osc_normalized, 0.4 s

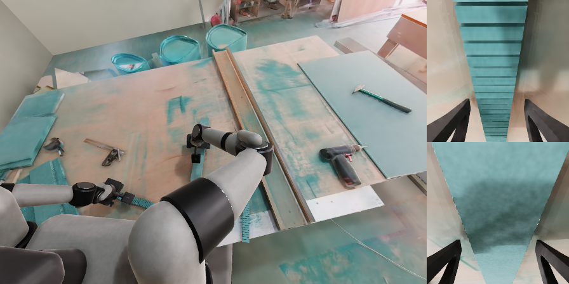R 484 -52 1, 36 -1 -93, 1 100 -1, 75. L 188 321 1, 5 28 -96, -98 20 0, 53. Camera 41 -221 733, 53 12 -84, 8 -99 -9

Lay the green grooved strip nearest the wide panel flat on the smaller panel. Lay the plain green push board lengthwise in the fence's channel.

[0.002, 0.000, -0.023, 0.000, 0.000, 0.000, 0.22, 0.001, 0.002, -0.014, 0.006, 0.002, -0.001, 0.70]
